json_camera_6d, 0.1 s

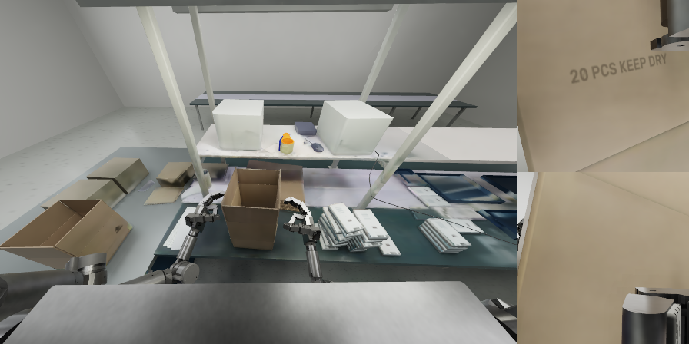R 133 209 674, -95 -32 -2, -10 36 -93, 120, tips -60 -30 152, -99 -164 147, -77 -187 143, -5 -90 65. L -180 180 701, 96 -12 -26, 18 -44 88, 122, tips -62 49 146, -91 186 128, -70 213 122, -11 105 32. Base. Camera 860, 0 -76 -65
{"right": {"position": [0.133, 0.209, 0.674], "rotation": [-0.307, 0.877, 0.369, -0.097, 0.357, -0.929], "gripper": 0.120, "thumb": [-0.060, -0.030, 0.152], "index": [-0.099, -0.164, 0.147], "middle": [-0.077, -0.187, 0.143], "ring": [-0.005, -0.090, 0.065]}, "left": {"position": [-0.180, 0.180, 0.701], "rotation": [0.224, 0.888, 0.401, 0.180, -0.442, 0.879], "gripper": 0.122, "thumb": [-0.062, 0.049, 0.146], "index": [-0.091, 0.186, 0.128], "middle": [-0.070, 0.213, 0.122], "ring": [-0.011, 0.105, 0.032]}, "base": [0.000, 0.000, 0.000]}

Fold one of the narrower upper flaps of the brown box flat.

{"right": {"position": [0.133, 0.209, 0.674], "rotation": [-0.307, 0.877, 0.369, -0.097, 0.357, -0.929], "gripper": 0.124, "thumb": [-0.060, -0.030, 0.151], "index": [-0.099, -0.164, 0.147], "middle": [-0.076, -0.187, 0.143], "ring": [-0.005, -0.090, 0.065]}, "left": {"position": [-0.184, 0.168, 0.703], "rotation": [0.245, 0.879, 0.410, 0.150, -0.452, 0.879], "gripper": 0.124, "thumb": [-0.062, 0.050, 0.146], "index": [-0.091, 0.185, 0.128], "middle": [-0.069, 0.212, 0.123], "ring": [-0.011, 0.105, 0.032]}, "base": [0.000, 0.000, 0.000]}
